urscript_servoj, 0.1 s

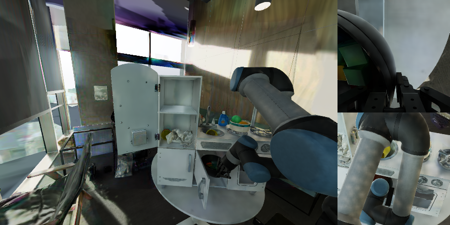R joints -216 -25 140 -222 -73 83, 431 -53 256, 40 8 -91, -84 45 -32, 8. Camera 47 489 765, 87 -44 -22, -45 -89 3
servoj([-3.7613, -0.4395, 2.4481, -3.8738, -1.2687, 1.4427])
rq_move(231)

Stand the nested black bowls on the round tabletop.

servoj([-3.8997, -0.4363, 2.5315, -3.8211, -1.1799, 1.0363])
rq_move(254)
